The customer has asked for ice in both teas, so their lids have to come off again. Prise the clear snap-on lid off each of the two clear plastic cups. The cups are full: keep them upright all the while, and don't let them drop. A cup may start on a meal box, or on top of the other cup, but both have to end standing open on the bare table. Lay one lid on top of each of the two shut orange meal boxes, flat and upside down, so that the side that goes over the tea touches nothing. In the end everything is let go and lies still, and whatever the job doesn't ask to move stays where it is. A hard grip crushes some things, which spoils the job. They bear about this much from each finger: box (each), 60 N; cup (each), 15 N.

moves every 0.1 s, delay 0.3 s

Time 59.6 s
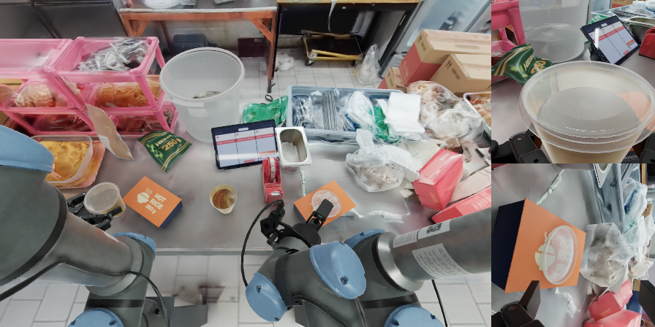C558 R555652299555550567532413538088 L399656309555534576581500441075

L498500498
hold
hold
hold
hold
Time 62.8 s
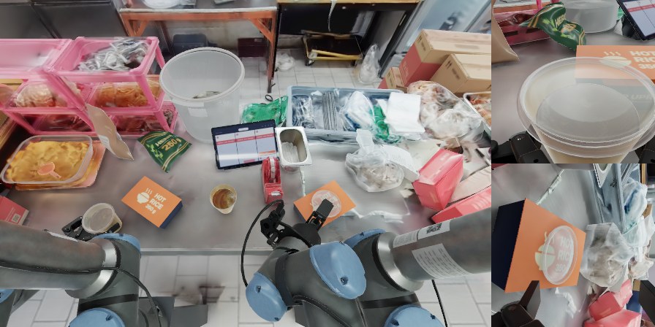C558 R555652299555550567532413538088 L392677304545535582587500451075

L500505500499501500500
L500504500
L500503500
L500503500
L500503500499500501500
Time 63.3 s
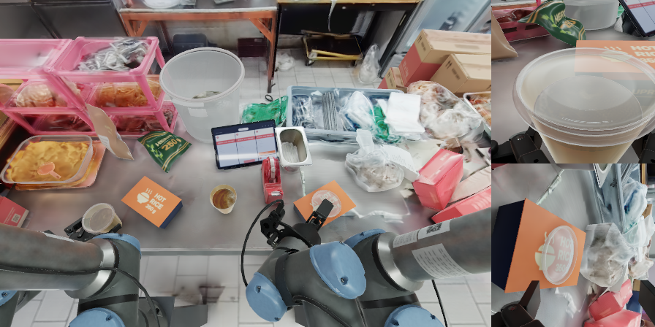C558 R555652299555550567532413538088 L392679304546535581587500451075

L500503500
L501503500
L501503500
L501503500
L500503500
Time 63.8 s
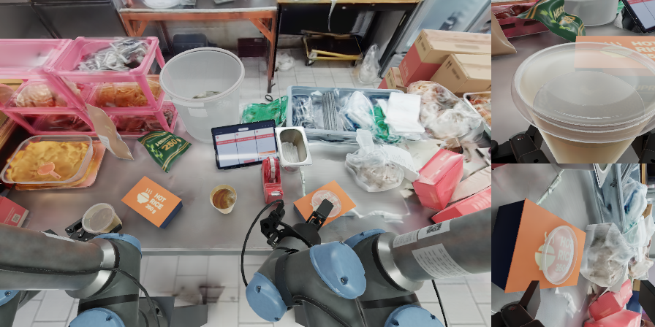C558 R555652299555550567532413538088 L392680304546536581587500451075

L500503500
L500503500499500500500
L501503500
L501502500
hold
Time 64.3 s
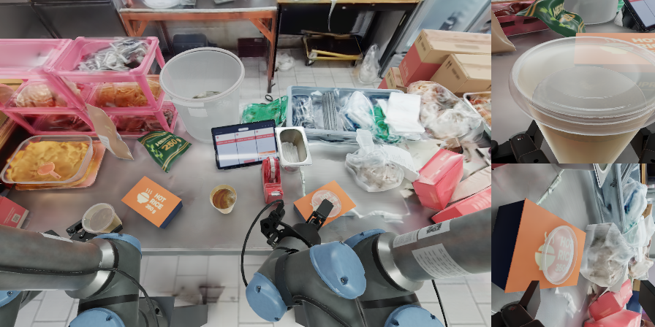C558 R555652299555550567532413538088 L392681304546537581587500451075

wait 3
R497501499499501501500
R489503494498503505500
R477507488496507511500
R462510483494511517500
R448512479492514521500
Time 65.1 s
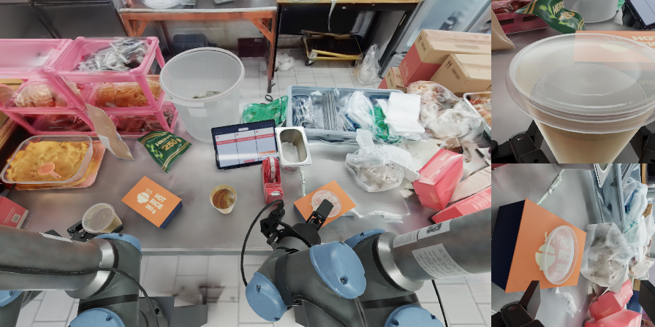C558 R554653299555552566534414539088 L392682304546537581587500451075

R433511477490516525500
R420510476489518529500
R407506478488519532500
R397500481487518533500
R390493486486517534500
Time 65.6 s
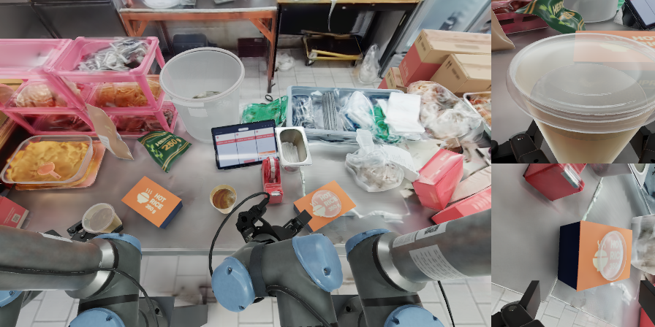C558 R529657290545576546568437538088 L392682304546537581587500451075

R387486492486515534500
R388479498487514533500
R394473504488512531500
R404470508489510529500
R418469510491508526500
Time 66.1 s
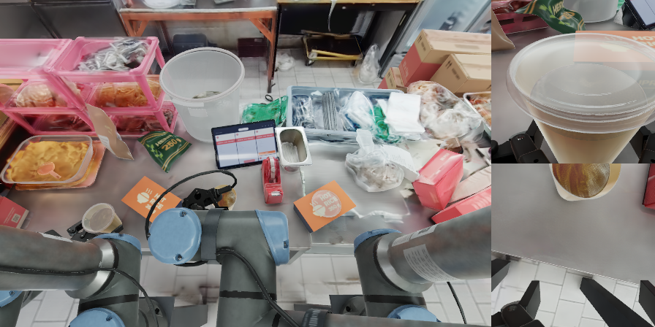C558 R481654283506598519597489524088 L392682304546537581587500451075

R433471510493506521500
R451476509495504516500
R470485506497502510500
R487494503499501504500
R496498501
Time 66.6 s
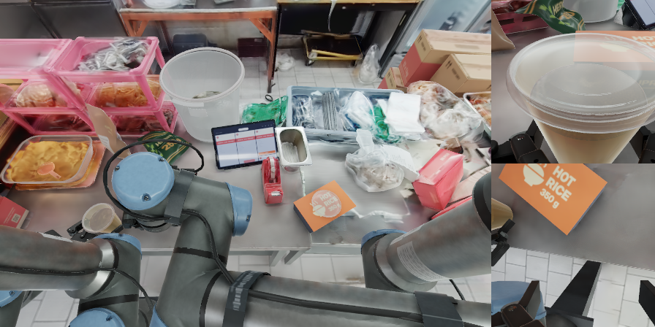C558 R445641287470595507595529511088 L392682304546537581587500451075

hold
hold
hold
hold
R496502501500500501500
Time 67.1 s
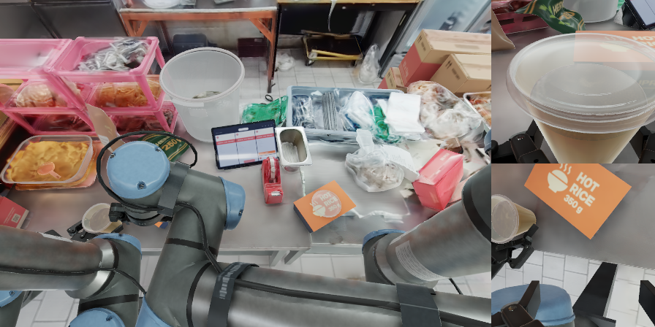C558 R442640288467594506594532509088 L392682304546537581587500451075

R485506503499500504500
R471511506498501508500
R459517510496502512500
R452521513496502515500
R449524516496502517500
R451525517496502517500
R456526518496502517500
R463524516496501516500
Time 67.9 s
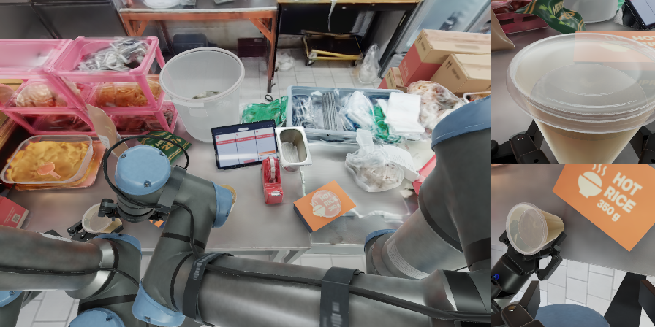C558 R424647292450587503586550506088 L392682304546537581587500451075

R471521514497501514500
R480516511498500510500
R489511507499500506500
R495505503500500503500
R499502500
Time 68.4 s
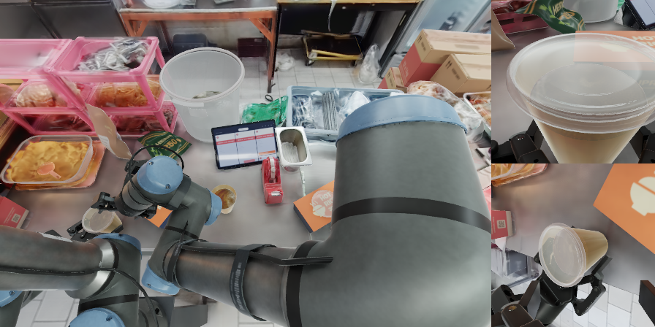C558 R408657299431573500573569500088 L392682304546537581587500451075

hold
hold
hold
hold
R497503500500500500460 L500500500500500500491
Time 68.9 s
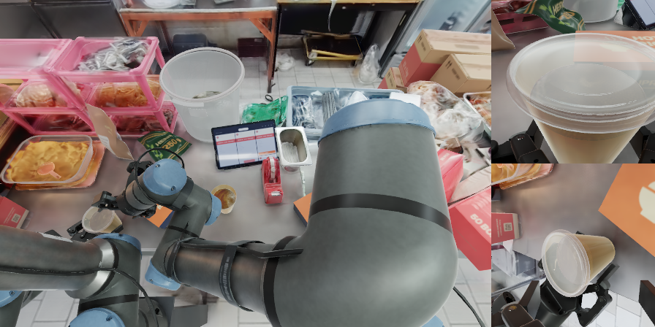C558 R407659300429571500571571500088 L392682304546537581587500451075

R494505500500500500460 L500500500500500500491
R493505500500500500460 L500500500500500500492
R494503499500500500460
R494503499500500500472
R494503500500500500482
R495503500500500500492
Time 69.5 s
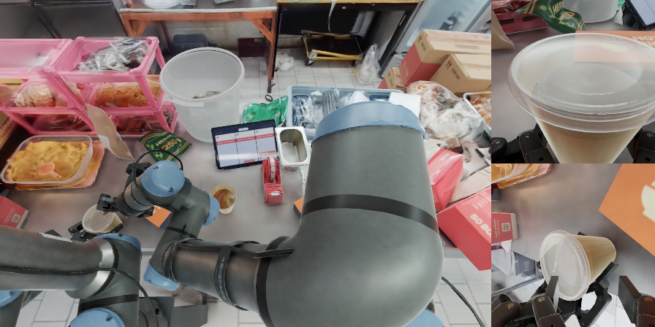C558 R405660300430571500571570500047 L392682304546537581587500451066

R496502500
R496503500
R495502500
R495502500
R496501500
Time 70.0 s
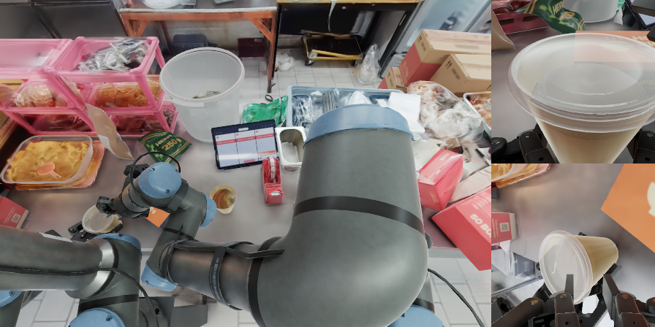C558 R403662299430571500571570500029 L392682304546537581587500451066

R497502500
R497501500
R497501500
R498501500
R498502500
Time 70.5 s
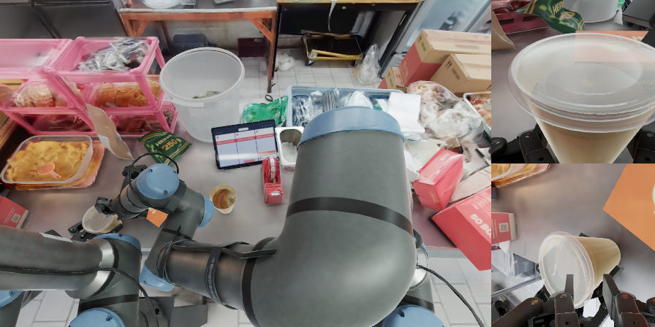C558 R401663299430571500571570500029 L392682304546537581587500451066

R497501500
R497501500
R497501500
R498502500
R498501500
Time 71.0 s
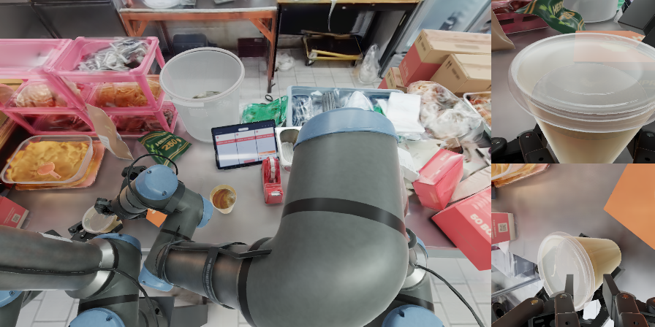C558 R400664299430571500571570500029 L392682304546537581587500451066

R498501500
R497501500
R497501500
R498500500
hold
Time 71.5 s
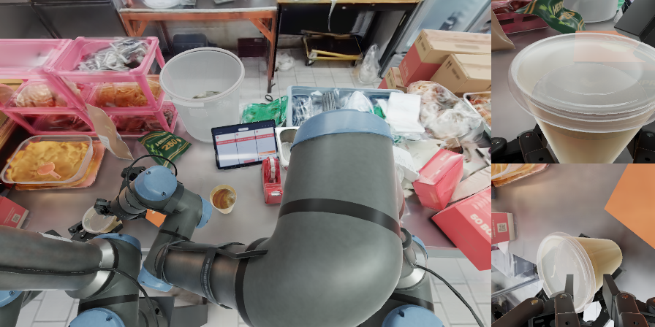C558 R400665299430571500571570500029 L392682304546537581587500451066

hold
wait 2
R500500501500500500472
R500500500500500500472
R500500500500500500473
R500501500500500500485
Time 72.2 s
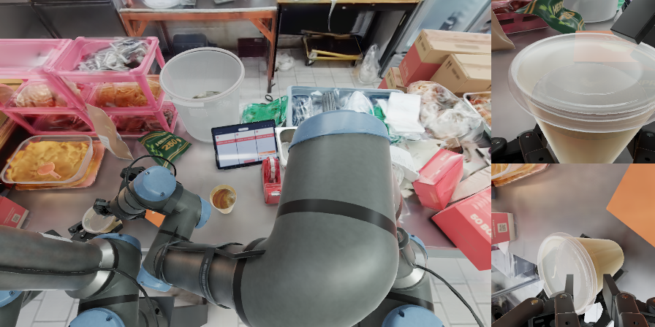C558 R399665299430571500571570500022 L392682304546537581587500451066

R500501500500500500485
R500501500500500500485
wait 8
R500498500500500497490
R500496500500500494490
R500494500500500492490
R500493500500500492490
R500492500500500492490
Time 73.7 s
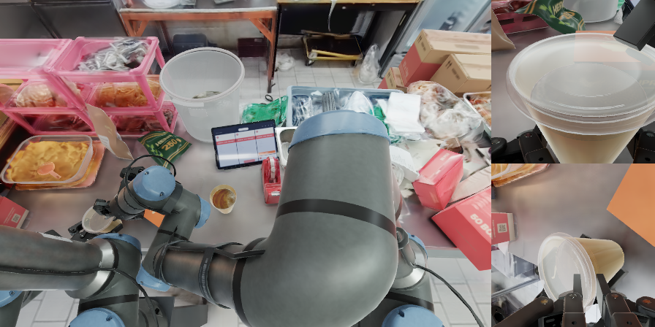C558 R399665299432573500573568500016 L392682304546537581587500451066

R500491500500500492490
R499491500500499492490
R498491500501499492490
R498491500501500492490
R499491500501500492490
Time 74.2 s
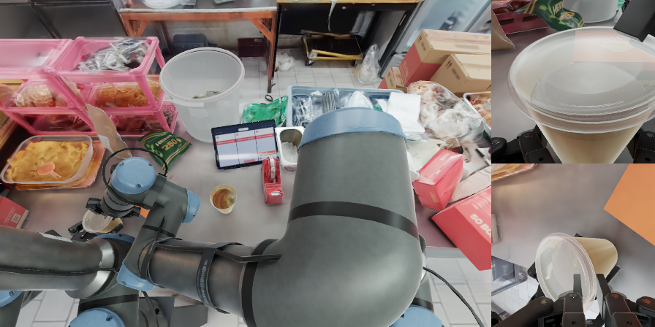C558 R399663299442582499582558500016 L392682304546537581587500451066

R498490500500500495490
R497489500
R496489500
R496488500
R496488500
